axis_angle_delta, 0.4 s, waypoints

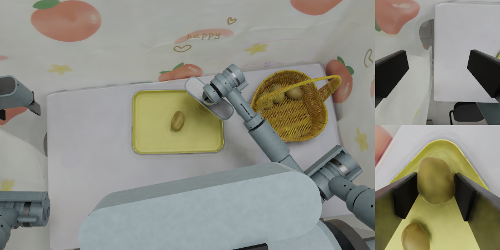R 438 -115 32, 22 -6 -97, -75 -65 -13, 48. L 458 412 212, -2 1 -100, -4 -100 -1, 88. Camera 146 7 1058, 22 -4 -98, -19 -98 0

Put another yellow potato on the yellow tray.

right position: 0.0 0.0 -0.1; gripper: 6.1
left position: -0.2 0.0 -0.2; rotation: 0.44 -0.09 -0.89 0.1
